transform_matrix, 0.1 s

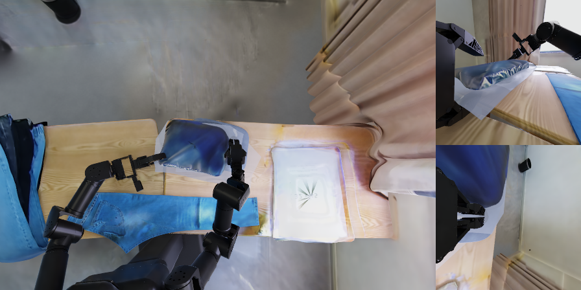R 528 -513 78, 79 -8 -61, -9 -100 1, 0. L 502 -182 69, 14 -97 -20, -4 20 -98, 90. Camera 385 -412 1196, 12 -2 -99, -17 -99 0
right matrix: 0.608 -0.093 0.789 0.528 -0.046 -0.996 -0.082 -0.513 0.793 0.013 -0.609 0.078; gripper: 0.000
left matrix: -0.990 -0.036 0.138 0.502 -0.143 0.198 -0.970 -0.182 0.008 -0.979 -0.202 0.069; gripper: 0.090

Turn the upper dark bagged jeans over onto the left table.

right matrix: 0.614 -0.084 0.785 0.528 -0.049 -0.996 -0.069 -0.507 0.788 0.004 -0.616 0.074
left matrix: -0.990 -0.030 0.134 0.502 -0.138 0.207 -0.969 -0.181 0.001 -0.978 -0.210 0.067
